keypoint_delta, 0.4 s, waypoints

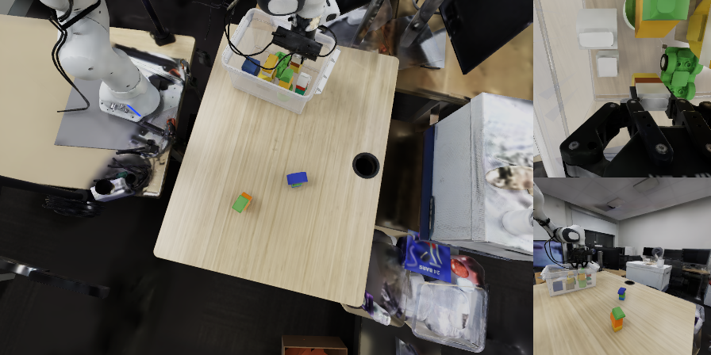R 105 778 590, -1 100 2, -90 -2 43, 32. Camera 876, 0 98 22, 100 0 0

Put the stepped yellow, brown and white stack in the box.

R493507500473499508532502480
